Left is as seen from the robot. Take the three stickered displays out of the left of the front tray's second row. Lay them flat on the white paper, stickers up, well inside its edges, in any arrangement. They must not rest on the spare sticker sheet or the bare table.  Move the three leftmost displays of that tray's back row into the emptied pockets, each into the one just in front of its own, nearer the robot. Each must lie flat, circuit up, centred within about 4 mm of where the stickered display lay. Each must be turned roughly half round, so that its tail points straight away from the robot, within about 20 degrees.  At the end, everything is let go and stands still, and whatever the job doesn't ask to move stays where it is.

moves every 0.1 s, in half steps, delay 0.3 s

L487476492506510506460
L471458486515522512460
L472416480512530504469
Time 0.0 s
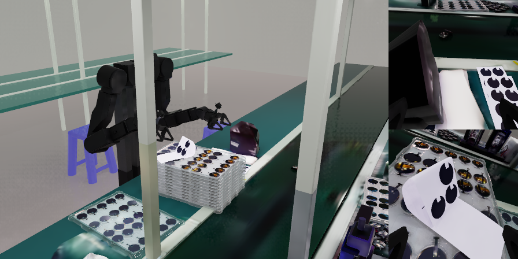C520 R468661648578536449458469415099e363681686 L547674732578535448445497416099e458686806

L473400475511532502489
L469410465514532503500
L469422454516534502500
L475440442516530502500
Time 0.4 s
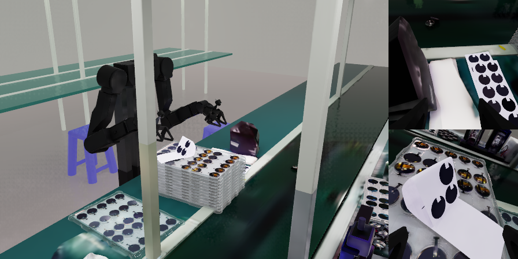C520 R468661648578536449458469415099e363681686 L540666729562551441432498427053e466685806

L482454435517524500500
L484474444514520503500e579468473
L487486438515518504500e579464473
L492502438525518505500
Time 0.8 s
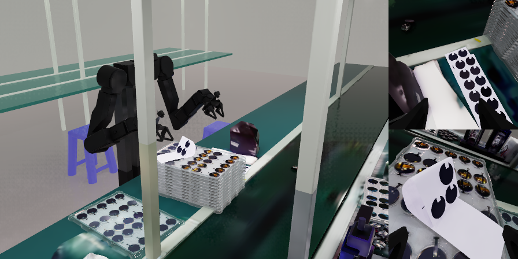C520 R468661648578536449458469415099e363681686 L535654719548561437419504442053e483680800

L497496432521516505500
L495498428519516507500
L501510437527516501500
L503512433526516502500
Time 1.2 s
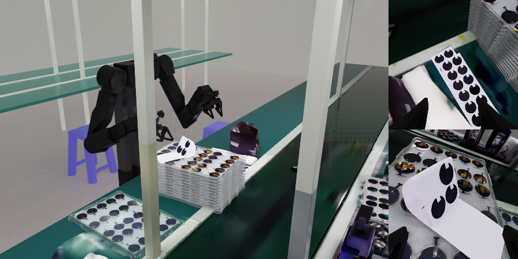C520 R468661648578536449458469415099e363681686 L530651705536569437412503453053e500671792

L504512459517510500500e567426481
L508514461518506502500e551436473
L508518454526510502500
L505512429523510506500
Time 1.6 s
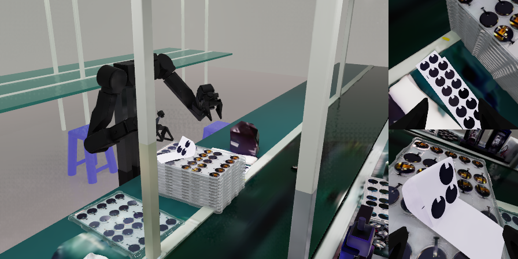C520 R468661648578536449458469415099e363681686 L529650692528577442407506463053e517656786

L500508447515506504500e531442450
L504512452516506502500
L504518445521510505500
L503516426523510509500e515432422
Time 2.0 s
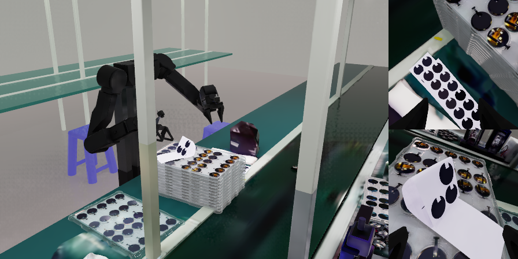C520 R468661648578536449458469415099e363681686 L528652681522585452405509472053e525643775

L500508447513506505500e519432446
L517508457516504499500
L509520448521510505500
L504520427523510509500
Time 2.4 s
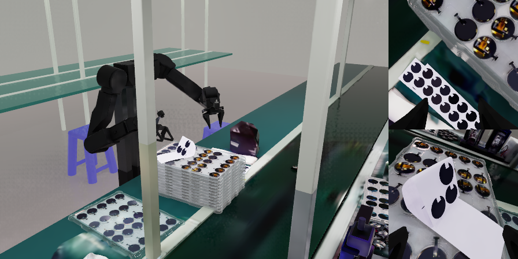C520 R468661648578536449458469415099e363681686 L526653669515590459402508480053e527634764

L502510450513504505500e499434441
L511514456513502505500e497428446
L525520459522508500500
L519522446521504505500
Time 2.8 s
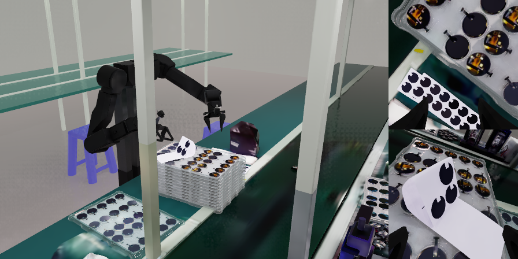C520 R468661648578536449458469415099e363681686 L524655657506594468401503490053e525623750

L503518454513502505500
L509526474509498503500e478458457
L517530489507498503500e485462471
L529528497510498493500
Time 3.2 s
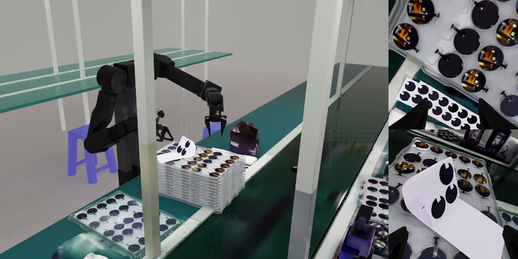C520 R468661648578536449458469415099e363681686 L524658647502597476400502497053e522614740

L514522493506498498500
L503516491
L505514497
L508516502e497484492
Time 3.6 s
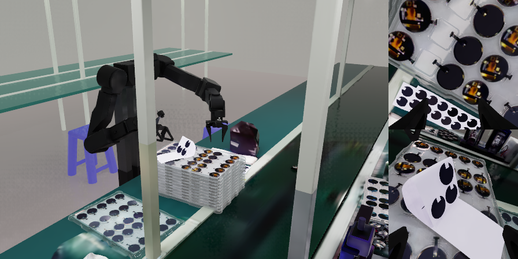C520 R468661648578536449458469415099e363681686 L526664645500598480400500497053e519610734

L506516506e498482494
L514512507504500495500
L514508503
L515508504
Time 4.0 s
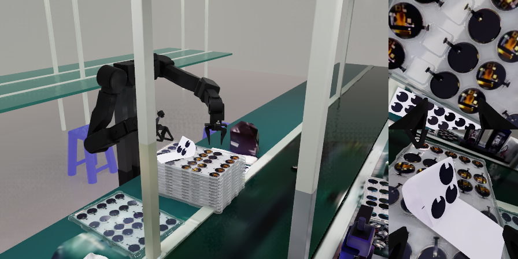C520 R468661648578536449458469415099e363681686 L524667644499598480400498498053e518609732

L511506505
L508504504
L506504506
L505504504
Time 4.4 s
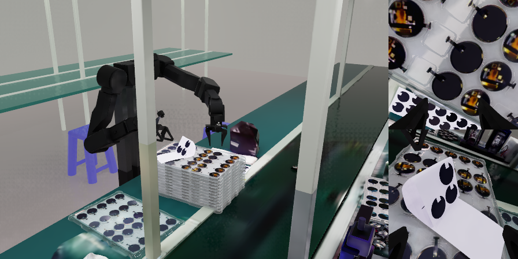C520 R468661648578536449458469415099e363681686 L526667644500598479400499497053e517608732

L505502504
L504500502
L504500502
L504500502
hold
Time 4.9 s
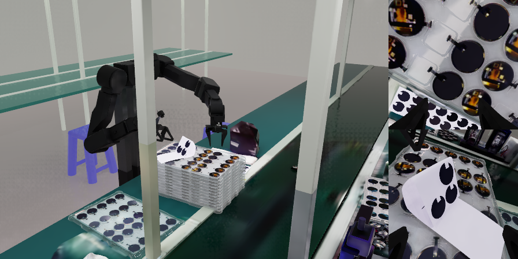C520 R468661648578536449458469415099e363681686 L526668644500598480400500497053e517608732

hold
L503506498
L505512497
L505518497
L497522495
L492524496
L495524496e487498485
L498524497e487498485
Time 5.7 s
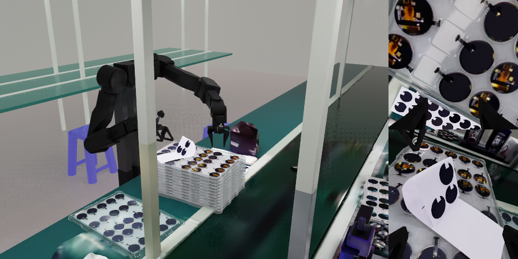C520 R468661648578536449458469415099e363681686 L528669644501598480400500496053e517608731

L499520498
L497512495
L495514496
L493516497
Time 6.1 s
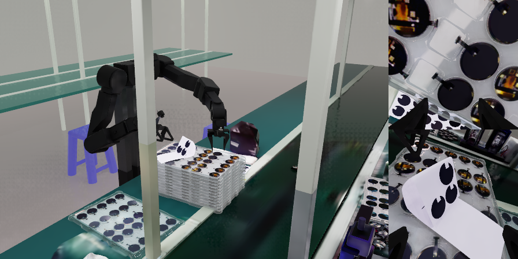C520 R468661648578536449458469415099e363681686 L529673644501598480400500496053e515608729

L492516498
L490516500
L490514500
L490518500
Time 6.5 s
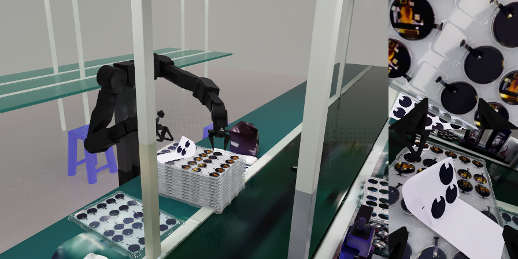C520 R468661648578536449458469415099e363681686 L530674643501598480400500496053e514608728

L490520500
L488522501
L486522500
L486522500
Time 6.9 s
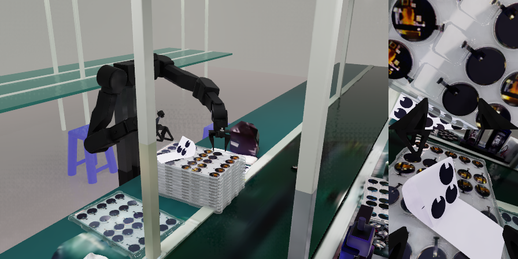C520 R468661648578536449458469415099e363681686 L530674643502598479400501496053e514608728

L485522503
L485520503
L485520503e494506494
L485520503
